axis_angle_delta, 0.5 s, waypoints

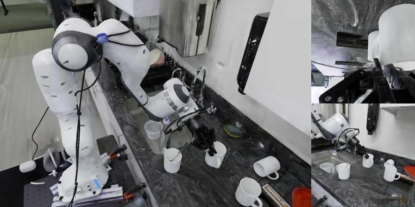R 471 -242 290, 17 -78 -61, 98 22 -1, 9. Camera 17 -608 949, 36 71 -61, 89 -45 1

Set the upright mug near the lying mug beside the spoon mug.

position: -13.4 0.5 -0.8; rotation: 0.03 -0.03 -1.00 18.0; gripper: 0.0
